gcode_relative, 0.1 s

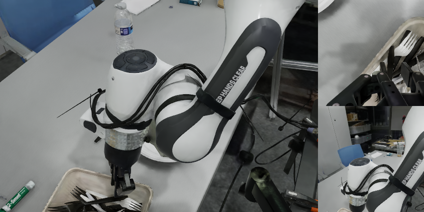R 574 276 62, 12 13 -98, -69 72 1, 30. Camera 309 618 732, 30 -65 -70, -91 -42 0

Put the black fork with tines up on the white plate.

G91 G1 X0.0 Y0.0 Z0.0 A0.0 B0.0 C0.0 S30.5
